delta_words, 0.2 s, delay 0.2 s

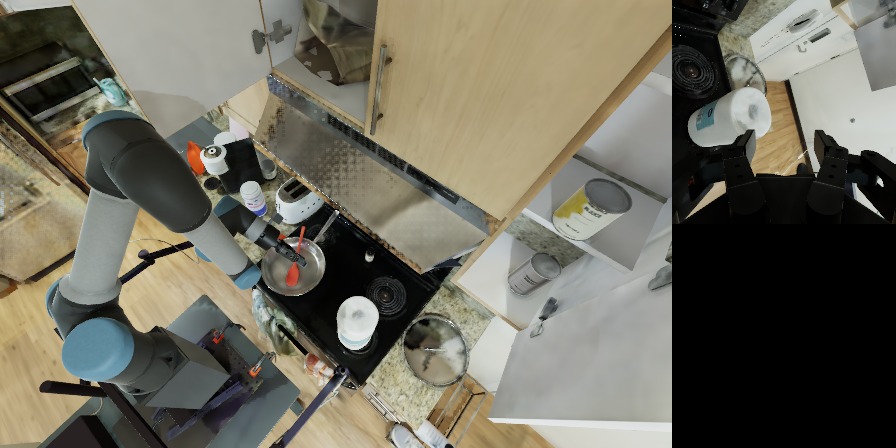R -115 902 422, 76 54 -35, 26 -76 -60, 53. Camera 1444, 0 85 53, 100 0 0

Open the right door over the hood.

R left 4 up 175 away 62 tipaway 13 ccw 7 tipright 6
